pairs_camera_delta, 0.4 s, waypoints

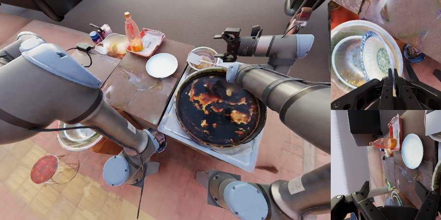R 240 -310 585, -78 -29 55, 33 56 76, 88. L -422 -62 665, 2 45 89, 100 -5 1, 4. Camera 759, -10 -41 -91

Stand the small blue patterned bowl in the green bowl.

R: position x=+0 y=+0 z=+0 | L: position x=-87 y=+59 z=-20 rotation rx=+0.0 ry=-21.7 rz=+4.4 grip=-4
